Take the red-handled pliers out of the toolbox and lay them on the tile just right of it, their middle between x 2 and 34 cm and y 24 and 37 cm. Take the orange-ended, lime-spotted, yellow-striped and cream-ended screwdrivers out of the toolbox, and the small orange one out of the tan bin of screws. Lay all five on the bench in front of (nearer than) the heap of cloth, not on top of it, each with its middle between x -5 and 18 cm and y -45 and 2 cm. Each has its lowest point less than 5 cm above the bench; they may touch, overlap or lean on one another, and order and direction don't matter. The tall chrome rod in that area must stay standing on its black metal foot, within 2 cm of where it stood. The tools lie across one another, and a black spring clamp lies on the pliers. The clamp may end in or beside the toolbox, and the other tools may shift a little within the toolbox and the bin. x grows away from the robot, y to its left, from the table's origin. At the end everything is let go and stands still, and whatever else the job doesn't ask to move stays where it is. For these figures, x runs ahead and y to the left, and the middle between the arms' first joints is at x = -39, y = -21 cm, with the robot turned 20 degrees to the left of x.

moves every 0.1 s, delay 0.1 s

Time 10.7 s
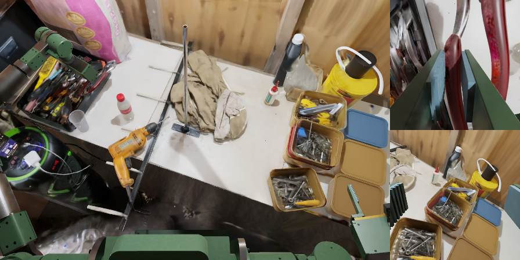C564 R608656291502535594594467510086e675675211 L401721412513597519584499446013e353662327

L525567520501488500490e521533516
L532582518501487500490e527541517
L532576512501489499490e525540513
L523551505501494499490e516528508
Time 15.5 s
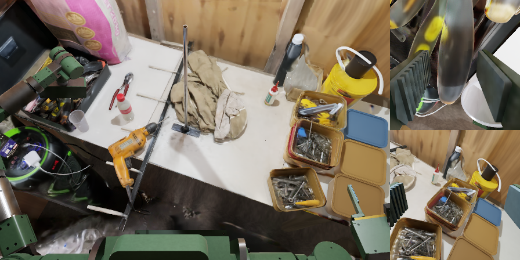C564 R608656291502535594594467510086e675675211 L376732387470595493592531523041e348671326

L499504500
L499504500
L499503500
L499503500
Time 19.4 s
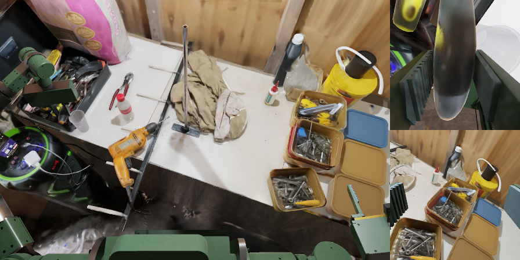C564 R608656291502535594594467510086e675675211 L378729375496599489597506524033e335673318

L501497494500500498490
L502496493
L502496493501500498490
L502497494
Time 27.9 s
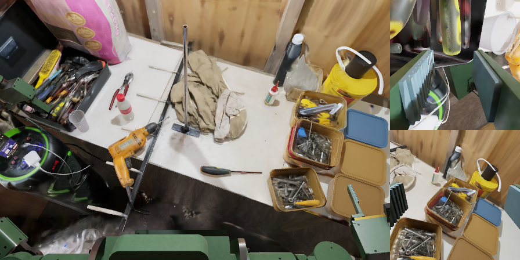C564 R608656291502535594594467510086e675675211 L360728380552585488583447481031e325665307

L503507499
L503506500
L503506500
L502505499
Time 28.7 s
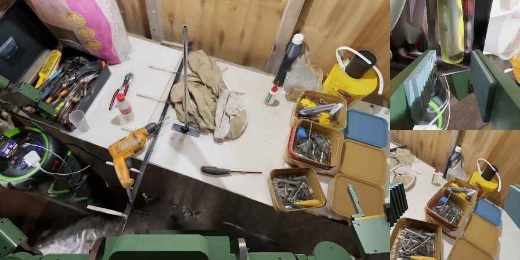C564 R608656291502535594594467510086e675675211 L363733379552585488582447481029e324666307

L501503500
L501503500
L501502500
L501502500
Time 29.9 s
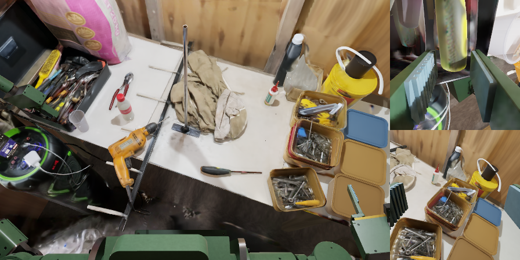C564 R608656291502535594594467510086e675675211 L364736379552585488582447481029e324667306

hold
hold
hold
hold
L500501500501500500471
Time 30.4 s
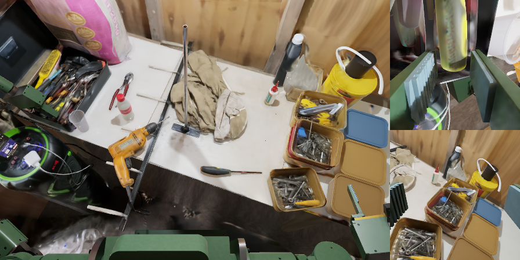C564 R608656291502535594594467510086e675675211 L364736379552584488582447481029e323668306

L500501500501500500471
L500501500500500500481
L500501500499500500482
L500501500500500500482
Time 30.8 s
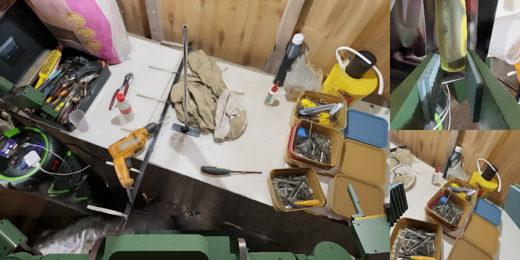C564 R608656291502535594594467510086e675675211 L364736379552585489582447481019e323668305

hold
hold
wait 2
L499495498
L499490496
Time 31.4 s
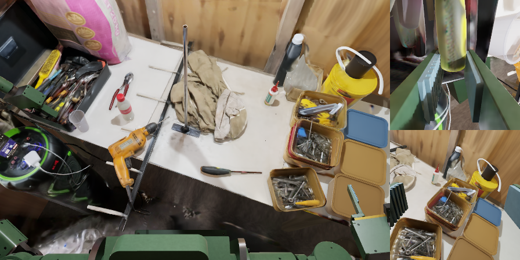C564 R608656291502535594594467510086e675675211 L364736379552585489582447480019e323667305

L499488495
L498488492500499500490
L498488492502500500490
L498489493503500500490
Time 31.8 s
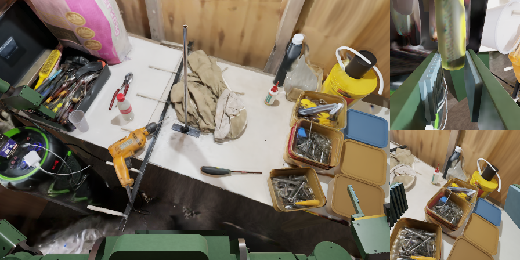C564 R608656291502535594594467510086e675675211 L364733376552585489583447481018e320666302

L498489496508499504490
L498488498513499509490
L498486499514499510490
L498486500515498510490
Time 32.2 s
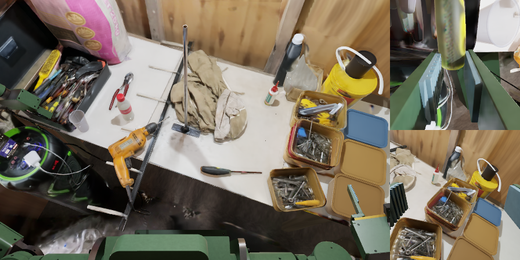C564 R608656291502535594594467510086e675675211 L363728374544590501587458475018e315664293

L499491501509499506490
L499497500
hold
hold
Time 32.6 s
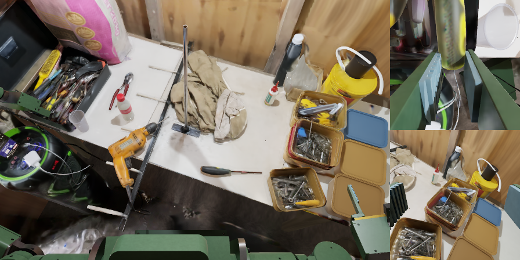C564 R608656291502535594594467510086e675675211 L363725374538592511590467472018e312663288

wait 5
L513495501501504501490e504496506
L548482501505516503490e514487519
L589469494509530505490e527477533
L616465479511540507490e539470542
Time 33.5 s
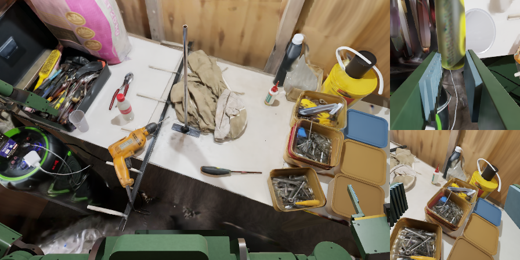C564 R608656291502535594594467510086e675675211 L377720374536593510585471456018e316659293

L625469461512546508490e549467545
L618478445511547509490e555468542
L598488437509544509490e554472535
L571496443507535507490e545479525
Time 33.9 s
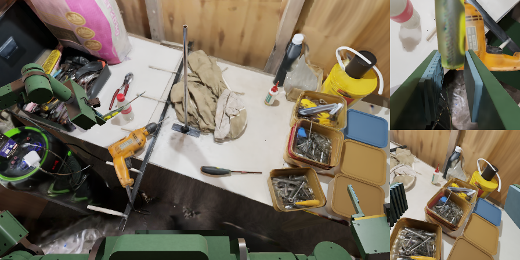C564 R608656291502535594594467510086e675675211 L427709356529596503539491408018e335647310

L540500463504521504490e529488514
L514500486502508502490e511495505
L502500497
L500500500
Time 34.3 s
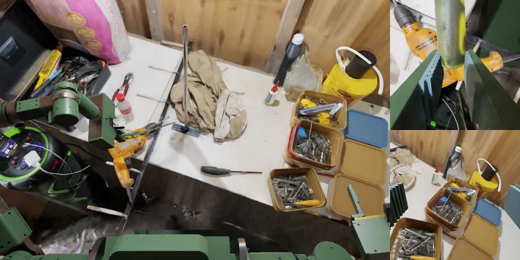C564 R608656291502535594594467510086e675675211 L442708343525597501513497401018e347641317

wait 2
L506506502e506503505
L521523508499502503490e524509519
L540546511499505505490e547519534
L557564508500507506490e564531541
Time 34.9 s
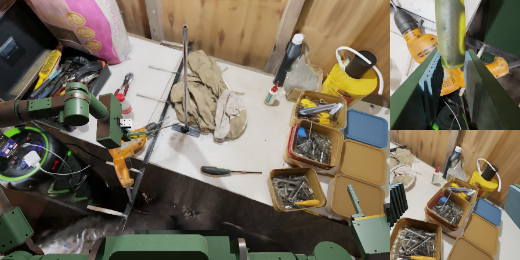C564 R608656291502535594594467510086e675675211 L449714346522597501511498401018e355645322

L569574499500509505490e576541540
L575577487500511504490e579549533
L571571476500512502490e575549522
L559555472500510500490e559541511
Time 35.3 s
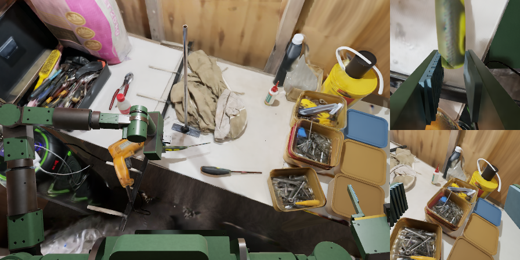C564 R608656291502535594594467510086e675675211 L478745344515599499497499400018e383661336

L537533479500506500490e538527505
L515512491e515511501
L502502498
hold
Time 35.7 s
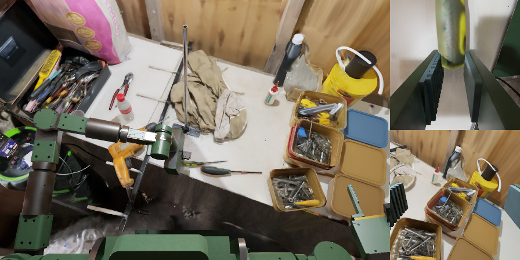C564 R608656291502535594594467510086e675675211 L491757337516599498489499401018e398671339

hold
hold
L499495500500500500514
L499490500500500500513
L499488500500500500506
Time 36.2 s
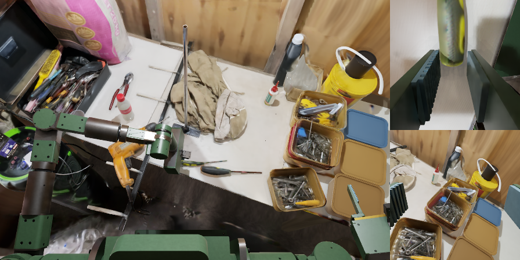C564 R608656291502535594594467510086e675675211 L491756338516599498490499401028e398670339

L498488500
L498488501
L498488501
L499493500
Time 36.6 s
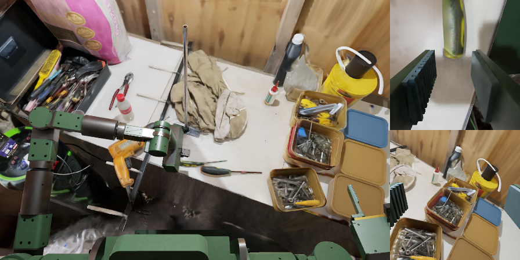C564 R608656291502535594594467510086e675675211 L490750338516599498490499401031e397668339

hold
hold
hold
L484491516500494502500e490492499
L445463552499477507500e466471493
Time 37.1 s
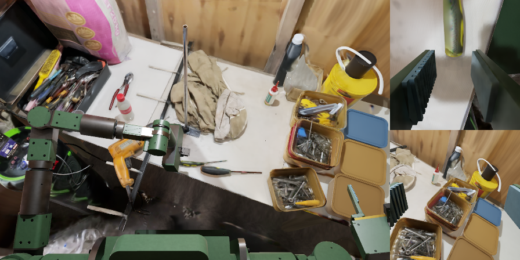C564 R608656291502535594594467510086e675675211 L489748339515599498491499400031e394665338

L405429577498461509500e442451483
L387405571496456506500e430444473
L398405545495461500500e435452467
L435434520497476498500e457470475
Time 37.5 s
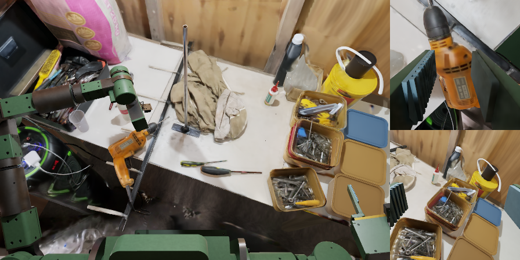C564 R608656291502535594594467510086e675675211 L450718366506600498545495411031e374648331

L474473505499491499500e483488489
L496495500
hold
hold
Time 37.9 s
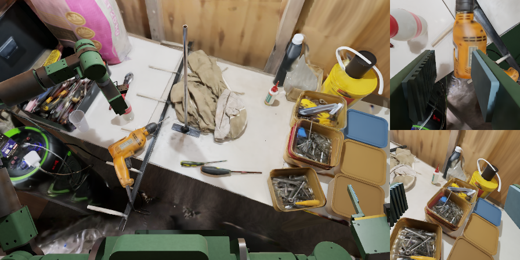C564 R608656291502535594594467510086e675675211 L438705369508600497557493418031e364642326

hold
L497501506500499499500e499503501
L490503523501496498500e497509503
L479506543502493497500e496516506
L465510558503489497500e494523507
L448517565503486498500e492529508
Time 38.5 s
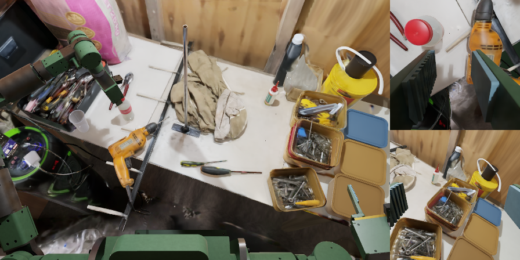C564 R608656291502535594594467510086e675675211 L432707382511599501563493423031e363646327

L432526565502484499500e490532507
L419533558501483500500e490533506
L412537545501483502500e490533504
L412538531500484504500e491531503
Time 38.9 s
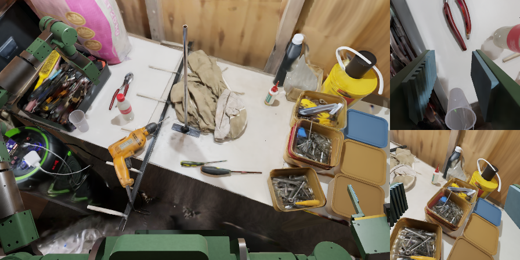C564 R608656291502535594594467510086e675675211 L400718409511599507580495440031e360659330

L420536518498487505500e494527502
L437529508498490504500e497520502
L463518502498494502500e497512500
L486507500e500504501
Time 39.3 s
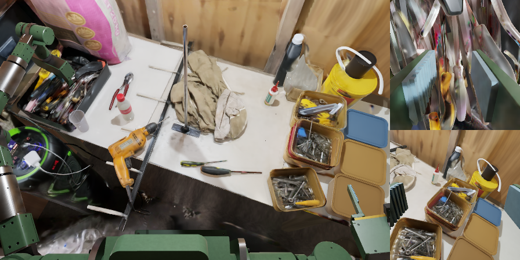C564 R608656291502535594594467510086e675675211 L369732416504600506590499456031e356669330

hold
hold
hold
hold
L501505501501500500484
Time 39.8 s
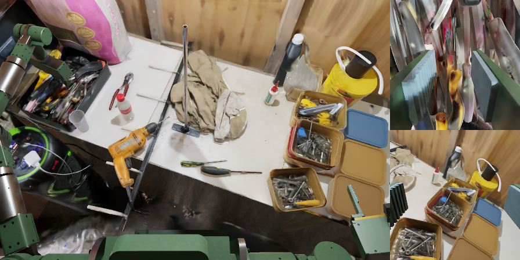C564 R608656291502535594594467510086e675675211 L368733416504600506590499457031e357671331

L501509501501500500484
L500506500500500500495
L499506500
L500508500
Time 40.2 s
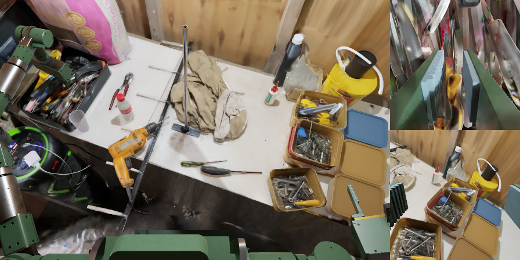C564 R608656291502535594594467510086e675675211 L368735416504600507590500456016e356672330

L500508500
L500506501
L501506501
L501506500
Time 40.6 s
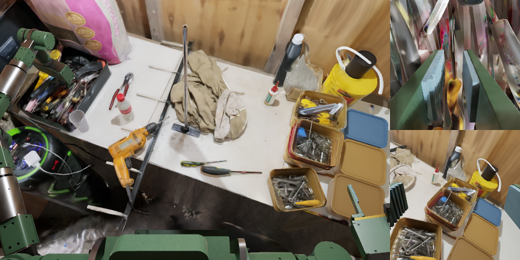C564 R608656291502535594594467510086e675675211 L368738416504600507590499456016e356673330

L500505500
L500505500
L500505500
L500504500
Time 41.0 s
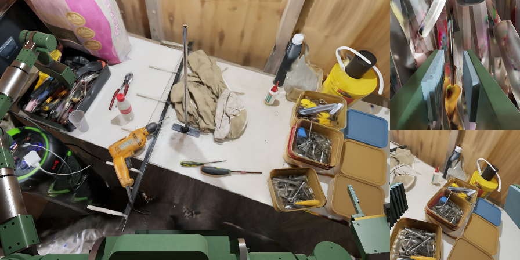C564 R608656291502535594594467510086e675675211 L369740417504600507590499456016e356674330

L500504500
L500504500
L500503500
L500502501
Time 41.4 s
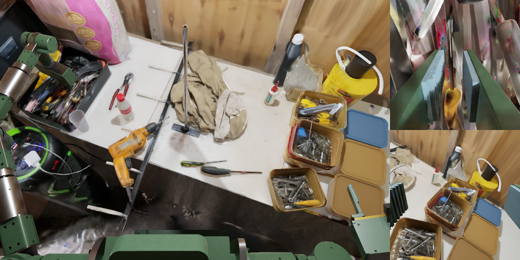C564 R608656291502535594594467510086e675675211 L369741417504600507590499456016e355675330

L500502500
L500503500
L500503500
L500503500
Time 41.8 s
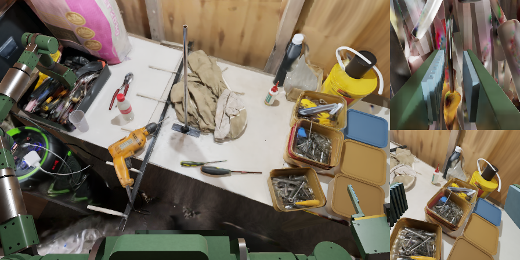C564 R608656291502535594594467510086e675675211 L369742417504600507590499456016e355675330

L500503500
L500503500
L500503501
L499503500
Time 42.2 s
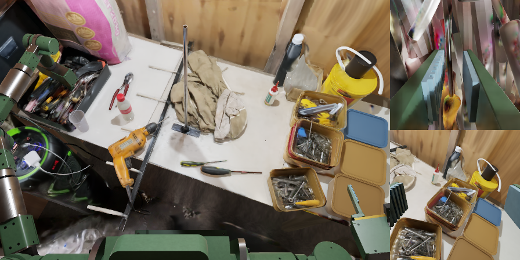C564 R608656291502535594594467510086e675675211 L369743417504600507590499456016e355676331

L499502500
hold
hold
hold
L500500500500500500484
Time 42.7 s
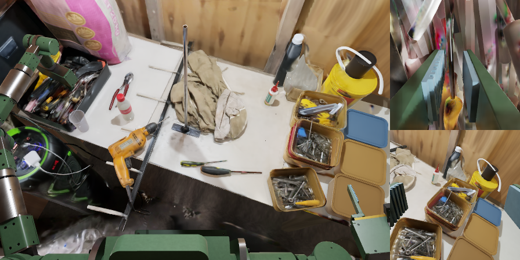C564 R608656291502535594594467510086e675675211 L369744417504600507590499456016e355676331

L500500500500500500484
hold
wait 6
L500494500498501507496
L499489499495501515496
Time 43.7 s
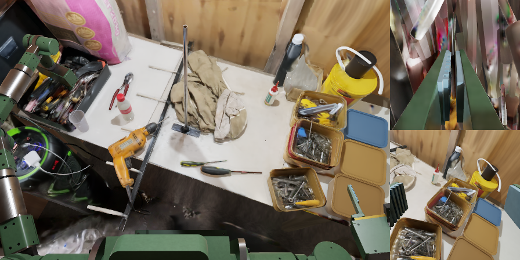C564 R608656291502535594594467510086e675675211 L368744417502600506590501457004e357676331

L500488499495501517496
L501489500497501517496
L500490500498502517497
L500490499498502517497
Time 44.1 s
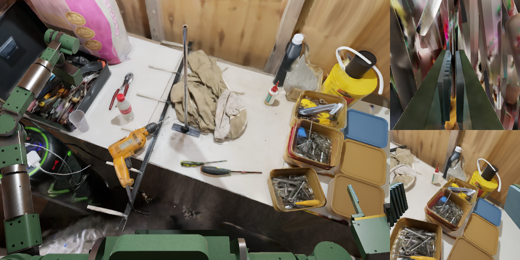C564 R608656291502535594594467510086e675675211 L368740416477597500586520453004e369673335

L500491496499501512497
L499491494500500507497
L497493493
L496495492500498500497
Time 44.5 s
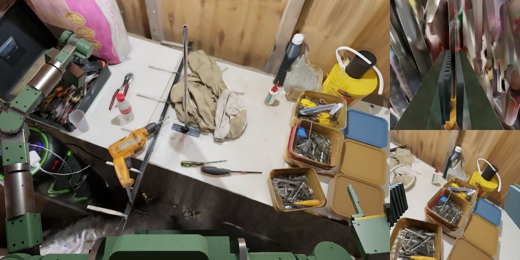C564 R608656291502535594594467510086e675675211 L367736414461592499580533450004e372671336

L497497493
L497495493502498496497
L496493491503498494497
L496490492503497490497
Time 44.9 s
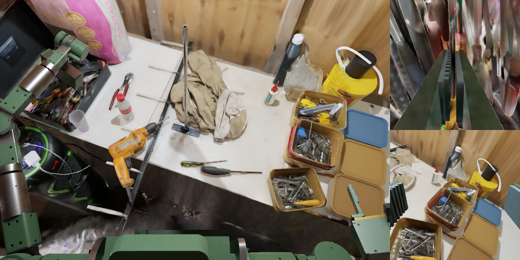C564 R608656291502535594594467510086e675675211 L366735411465594499581530450004e365669334

L497489494505496486497
L497488495506496486497
L496489494505497486497
L497494497503497492497
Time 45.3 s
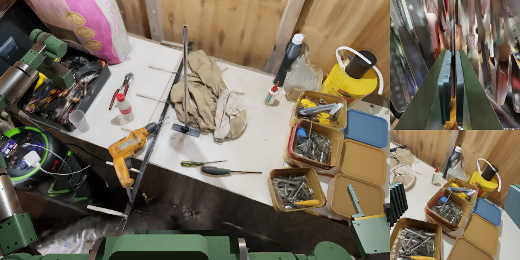C564 R608656291502535594594467510086e675675211 L365730408484599504587517453004e352667328

L498498499501497498497
hold
hold
hold
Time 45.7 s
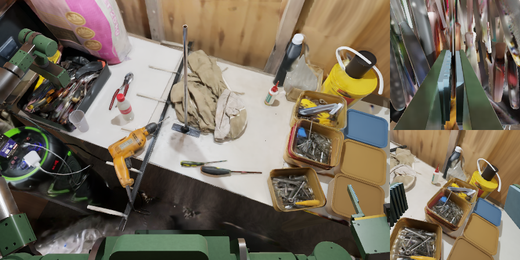C564 R608656291502535594594467510086e675675211 L365729408488599506588513454004e348667326

hold
hold
hold
L514495500500502500497e505497503
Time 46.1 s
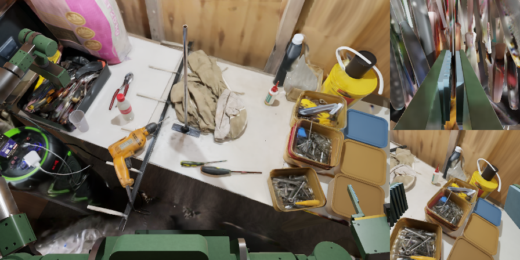C564 R608656291502535594594467510086e675675211 L365729408488599506589513456004e349666326

L553481498501509500497e519491509
L599463490501517501497e537482515
L633450475502524503497e555474518
L650444453503530505497e566469516
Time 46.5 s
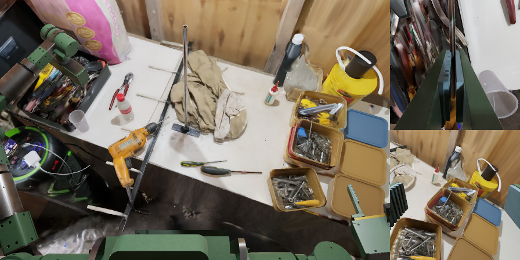C564 R608656291502535594594467510086e675675211 L395718404488599509579515441004e360661330

L649444429505533508497e575467511
L635450410507533511497e580468504
L612460401508532513497e580471497
L586471403510530513497e574476490
